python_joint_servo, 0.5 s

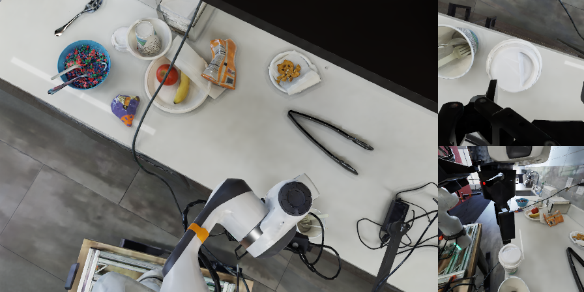R joints -15 -24 -24 -136 -10 114 -34, 324 -281 218, -1 0 -100, -3 100 0, 88. Camera 230 -147 1392, 19 4 -98, 23 -97 1
arm.servo_j([-0.254, -0.422, -0.415, -2.382, -0.178, 1.993, -0.602])
arm.gripper.move(0.088)

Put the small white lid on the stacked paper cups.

arm.servo_j([-0.256, -0.439, -0.411, -2.406, -0.181, 2.004, -0.590])
arm.gripper.move(0.089)
